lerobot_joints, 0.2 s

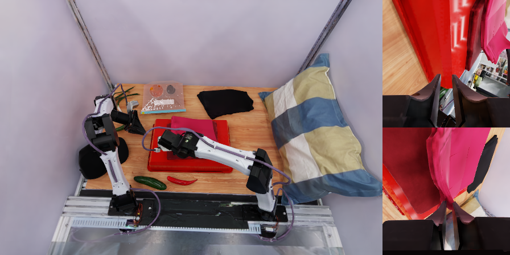R joints 67 114 106 -64 34 -30, 264 36 187, 61 3 -79, 79 2 61, 8. L joints 18 130 104 -87 54 33, 356 289 107, 3 -84 -55, -5 -55 84, 19. Camera -166 32 995, 53 1 -85, 3 -100 1
{"right_j1.pos": 67.0, "right_j2.pos": 114.0, "right_j3.pos": 106.4, "right_j4.pos": -64.1, "right_j5.pos": 33.7, "right_j6.pos": -29.9, "right_grip.pos": 10, "left_j1.pos": 18.3, "left_j2.pos": 129.5, "left_j3.pos": 103.6, "left_j4.pos": -87.4, "left_j5.pos": 53.9, "left_j6.pos": 32.8, "left_grip.pos": 21}

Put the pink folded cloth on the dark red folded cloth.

{"right_j1.pos": 69.2, "right_j2.pos": 113.6, "right_j3.pos": 98.0, "right_j4.pos": -60.5, "right_j5.pos": 31.4, "right_j6.pos": -25.7, "right_grip.pos": 0, "left_j1.pos": 18.3, "left_j2.pos": 129.5, "left_j3.pos": 103.6, "left_j4.pos": -87.4, "left_j5.pos": 53.9, "left_j6.pos": 32.8, "left_grip.pos": 21}
